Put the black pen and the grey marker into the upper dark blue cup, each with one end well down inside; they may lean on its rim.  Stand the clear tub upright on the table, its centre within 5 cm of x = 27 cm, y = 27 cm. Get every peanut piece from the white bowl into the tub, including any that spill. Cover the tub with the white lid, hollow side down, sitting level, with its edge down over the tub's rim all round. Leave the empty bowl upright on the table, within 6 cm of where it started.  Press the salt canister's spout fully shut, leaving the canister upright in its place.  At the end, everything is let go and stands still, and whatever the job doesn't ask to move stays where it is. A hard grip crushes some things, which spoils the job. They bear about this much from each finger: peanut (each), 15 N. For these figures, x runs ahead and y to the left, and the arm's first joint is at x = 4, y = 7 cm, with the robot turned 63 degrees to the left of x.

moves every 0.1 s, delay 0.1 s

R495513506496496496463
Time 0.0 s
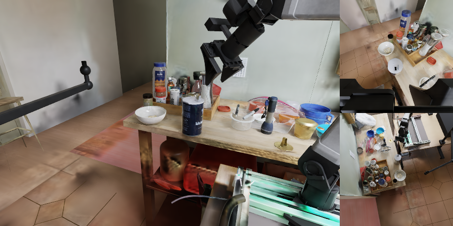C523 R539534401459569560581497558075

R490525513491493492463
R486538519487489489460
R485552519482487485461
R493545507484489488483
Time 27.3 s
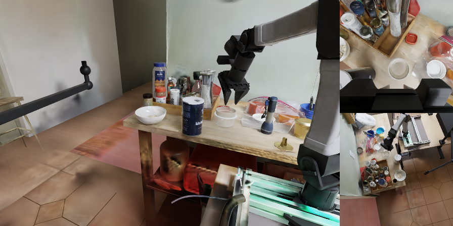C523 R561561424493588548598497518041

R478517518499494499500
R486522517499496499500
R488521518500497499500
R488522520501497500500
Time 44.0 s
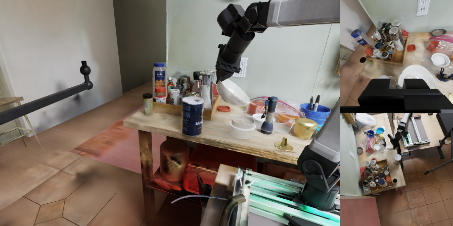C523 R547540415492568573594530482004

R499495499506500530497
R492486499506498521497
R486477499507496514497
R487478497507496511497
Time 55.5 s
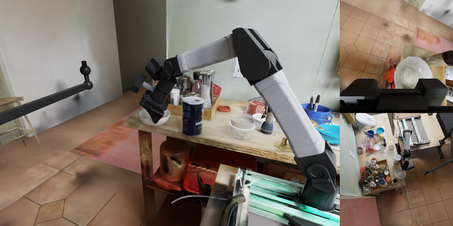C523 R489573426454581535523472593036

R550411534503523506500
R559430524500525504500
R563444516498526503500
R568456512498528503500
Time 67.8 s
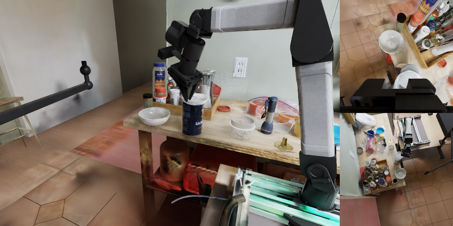C523 R517551406483587546573480565015

R497502501
R498499500
R498497500
R499497500
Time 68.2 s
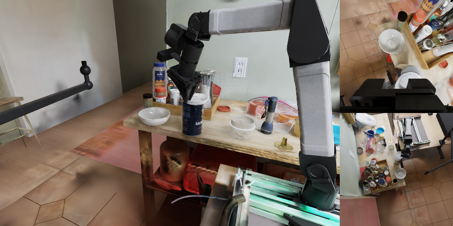C523 R517552406483588544572481566015

R500497500
R500497500
R500497500
R500497500
R500497500
R500497500
R500497500
R500497500
R500497500
R500497500
R502488495501501502500
R505478491501502503500
R507471485501504507500
R510465479502507511500
R514468472502512518507
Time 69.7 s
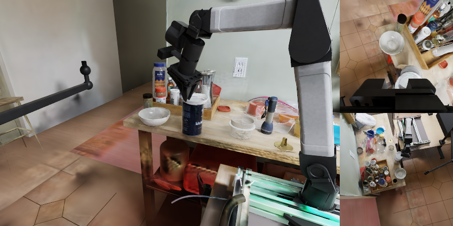C523 R517547405479586547575483564015

R517478467502517523507
R513493471501522529508
R505499480502525535500
R497500489504528540508
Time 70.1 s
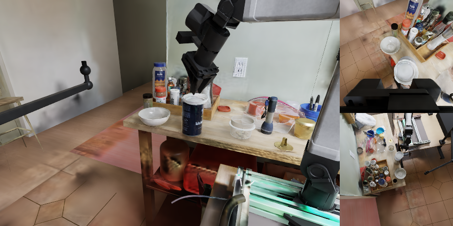C523 R524542395469578555587500549026

R494498494505529544505
R492495498507531548509
R493493502508533549505
R494493504508535550509
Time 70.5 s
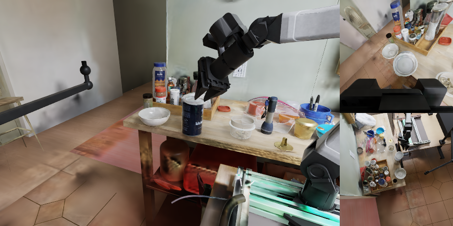C523 R526547390458560568590534525037

R494492505508535551505
R497493507508536551510
R500493508508537552506
R503493509508538553511
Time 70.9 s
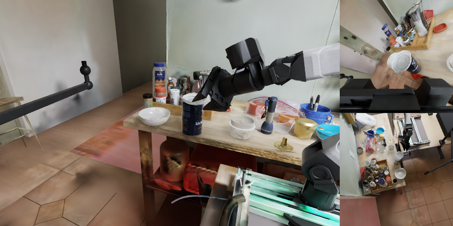C523 R523551388460537584573569504049

R507493509508539554506
R510493511508539553509
R513496512507538551500
R515494516507533546500
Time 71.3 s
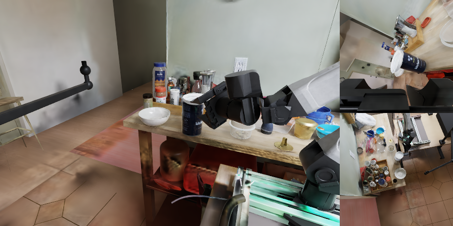C523 R521555389477518596538592492060

R517491518507529541500
R517487513506520531500
R515487506505513522500
R513489501503508514500
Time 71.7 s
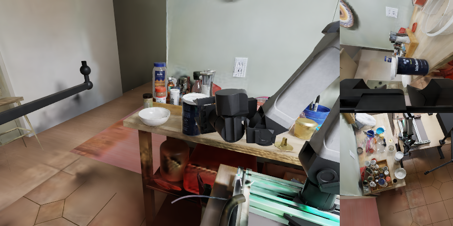C523 R522553393494507600508599493060

R511498500501505507500
R509506499500504502500
R508508498499503500500
R506508498
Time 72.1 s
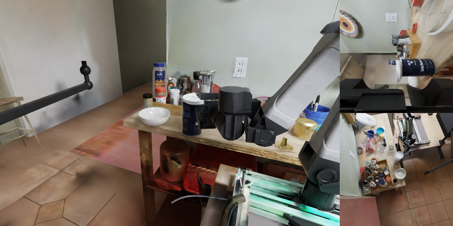C523 R524551394497505600501600495060

R504507498
R501505499
R500505499
R499504500
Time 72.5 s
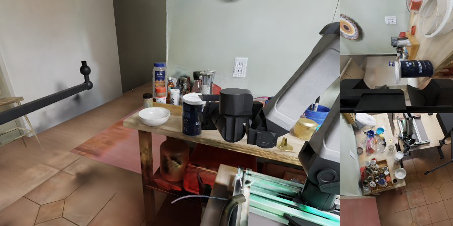C523 R525552393498505600500600495060

R499504500
R500504500
R500503500
R499502500
hold
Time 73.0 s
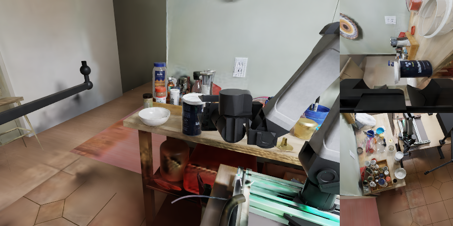C523 R525553393498506600502600494060

hold
hold
hold
R499499508501499501495
R498499514501499501495
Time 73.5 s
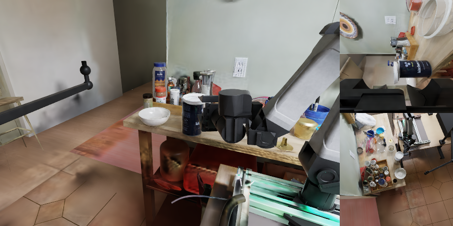C523 R525553393498506600502600494057

R497498516
R496494516501499502495
R493489513502498504495
R491487513502498505500
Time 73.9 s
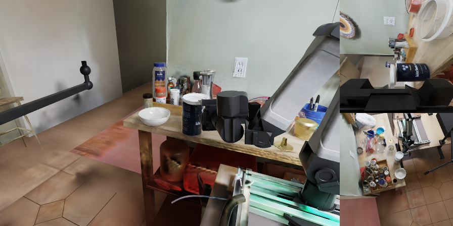C523 R526556397500508600505600492047

R490486512503498505500
R490483512503498506495
R491483512503498506495
R491482511503498506495
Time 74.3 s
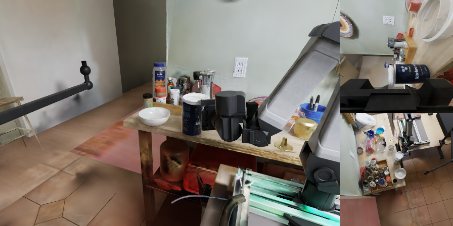C523 R526557400500509600506599491043

R491483508503498505495
R491484506503498505495
R492485505503498505495
R492485505503498504500
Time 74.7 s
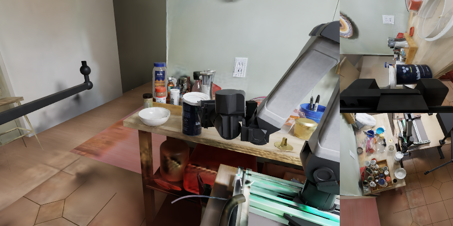C523 R525557401499509600505599491038

R493485506503499504495
R494486505503499504495
R496490503503499503495
R498495501502500502496
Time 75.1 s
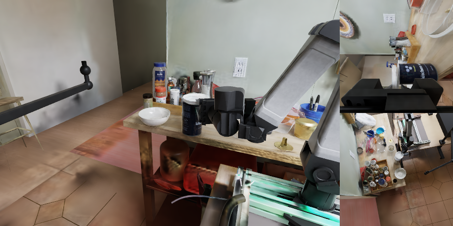C523 R524553402498507600502600493027

R500498501501500501495
hold
hold
R501500500500500500495
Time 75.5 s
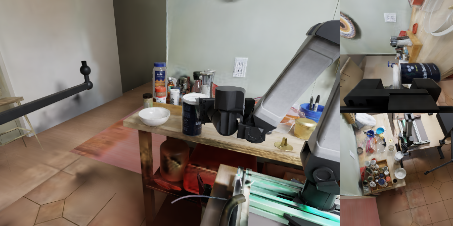C523 R524553402498506600501600494023

R500501500500500500495
R500501500
R500501501499500500495
R500501501499500499495
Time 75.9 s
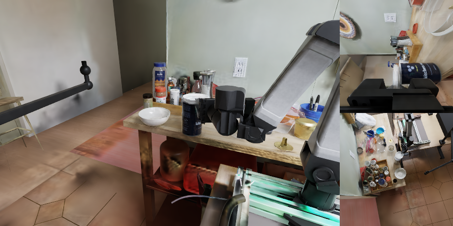C523 R523553402498505600501600495018

R500501501499500499495
R500502500499500499509
hold
R500502500
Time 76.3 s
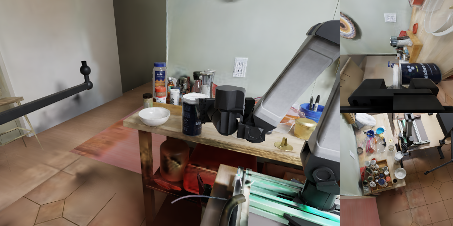C523 R524553403498506600501600494018

hold
hold
hold
hold
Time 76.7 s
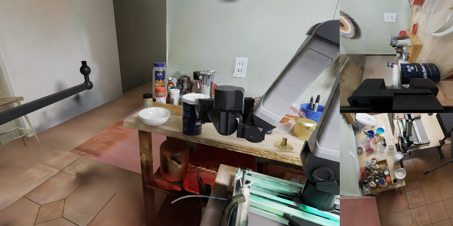C523 R523553403498506600502600494018

hold
hold
hold
hold
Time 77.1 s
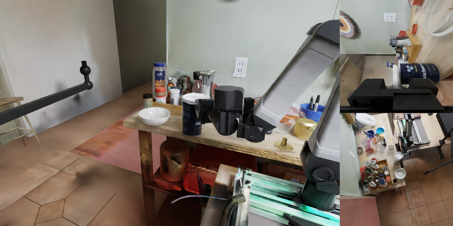C523 R523553403498507600503600493018

hold
R501488498
R502477496
R511469493500501494500
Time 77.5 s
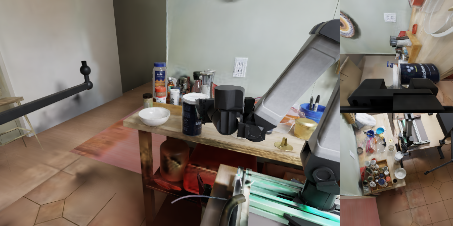C523 R524551402498507600502600493018

R518468492500501487500
R530479491498502472500
R535492490495502458500
R535507493493501445500
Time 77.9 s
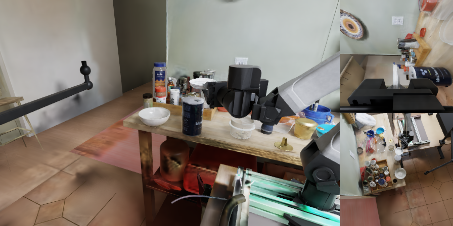C523 R532536399498504600511599496018

R533516495491500436500
R529527497489498429500
R527533496487497425500
R527534496487495424500
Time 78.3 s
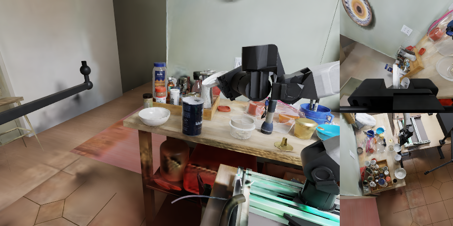C523 R542536398504511599561579489018

R528531496488495424500
R529529496488494425500
R529527497489494425500
R529527498489494425500
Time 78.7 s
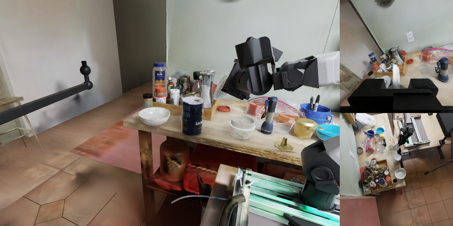C523 R550542397507518598597523489018

R531526499490494425500
R532523499491495425500
R532521499492495426500
R533525498492495425500
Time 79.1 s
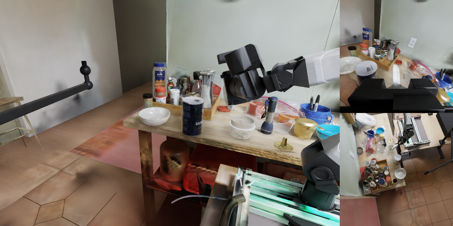C523 R557547397513521597591458497018

R534528497492494425500
R530526498493494428500
R526520499495493432500
R516517501497494444500
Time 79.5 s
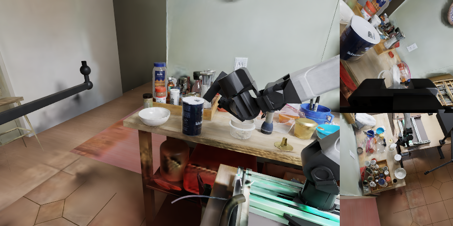C523 R566556396519520596541409511018

R510515501498495455500
R503506501500497472500
R502499501502499485500
R501495500503501493500
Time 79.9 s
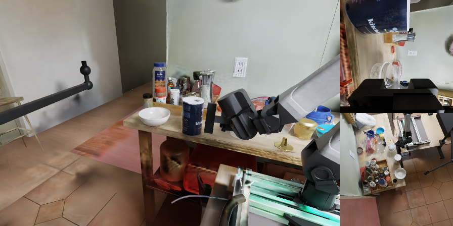C523 R568560396519518597506402517018

R503498499503502495500
R504501498502502496500
R504502498502502496500
R504503497501502497500
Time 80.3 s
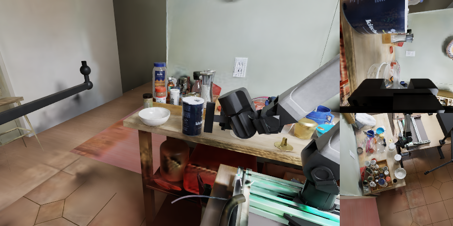C523 R568559397520515597504401515018

R502502498
R500501498
hold
hold
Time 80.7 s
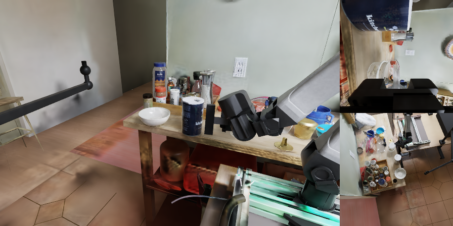C523 R568559396522514597502401514018

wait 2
R501502510497499501500
R503503519495498501500
R502506523493498502500
R497507524493496502500
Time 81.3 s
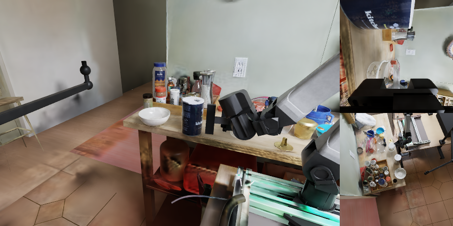C523 R571561399525517595502401517018

R490509518494494503500
R488509514496494504500
R487507510498495504500
R487507508498495504500
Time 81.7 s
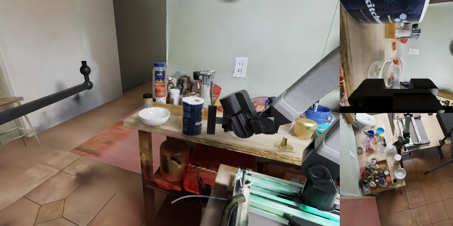C523 R572564401525520595502402520018

R488506505497494503500
R489504502497494503500
R490504500497495503500
R490505499497495503500
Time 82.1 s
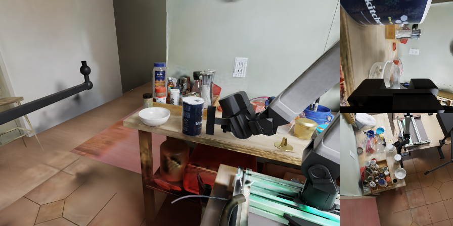C523 R571564401525520595502402520018

R490505497497495503500
R491506496497496502500
R493505495496496501514
R495505495496497501506
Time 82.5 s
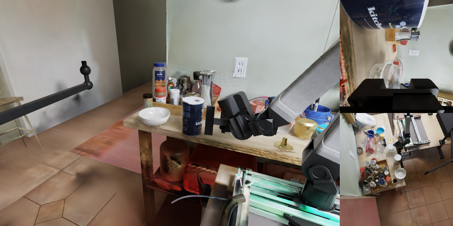C523 R569565400522520596504402520023

R497504494498498500500
R497502494500498501495
R497501493502499501500
R500500492503500500500
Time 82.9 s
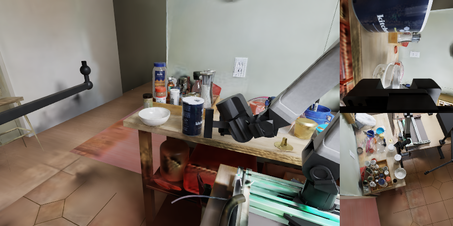C523 R568566398519521596501402521024

R500499494504501501500
R500500495504501502500
R499501496504501502500
R499502495503501502500
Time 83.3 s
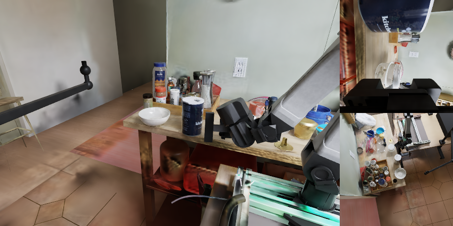C523 R568567396519518596501402518024

R498502494502501502500
R498501493502501502500
R499501494
R501502496
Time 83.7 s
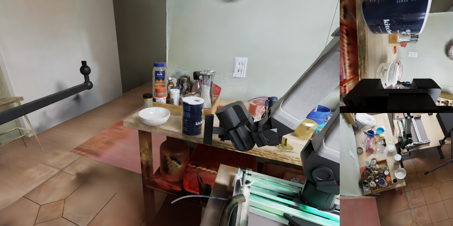C523 R566567395518516597502401516024

R503502498
R503502498
R503503499
R502503499
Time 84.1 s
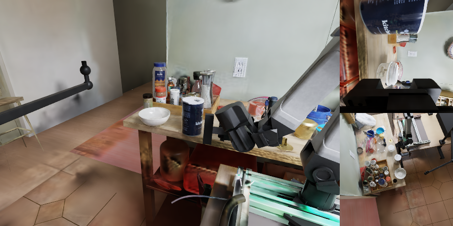C523 R567567394519515597503401515024

R502502499
R502502499
hold
hold
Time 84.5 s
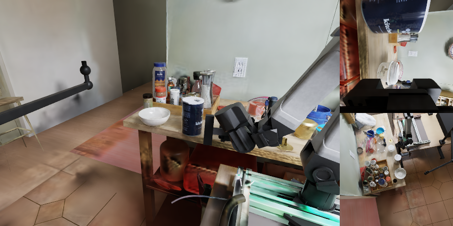C523 R567567394520516597502401516024

hold
hold
hold
R498496496497499501506
R497494491494498502506
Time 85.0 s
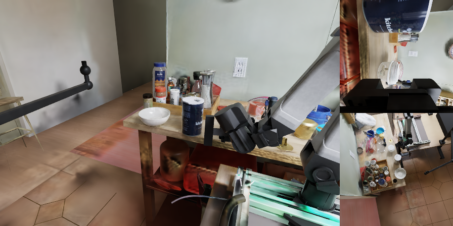C523 R568568393520517597501401517027

R495487487490496503512
R492481487488494505508
R493479484483493504517
R496481481478491502510
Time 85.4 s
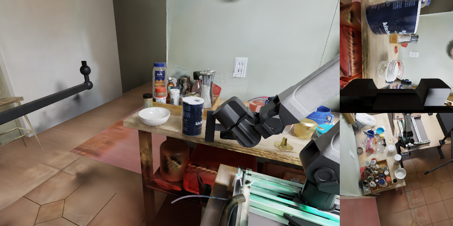C523 R566562390515524596505403524044

R498489484481493500506
R501498489486495499500
R502506493490497498500
R499505496493497500500
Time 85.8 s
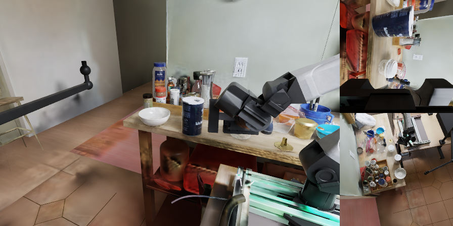C523 R566559387512536592502407536049

R496501498496498503500
R494499499497498504500
R494498500498498504500
R494496501499499504500
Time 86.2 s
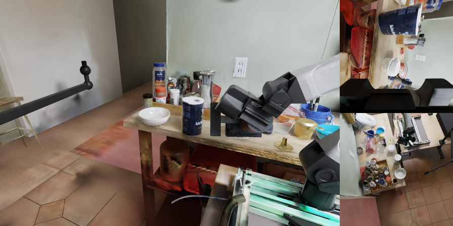C523 R567560386511540591501408540049

R495496501500499504500
R497497501
hold
hold
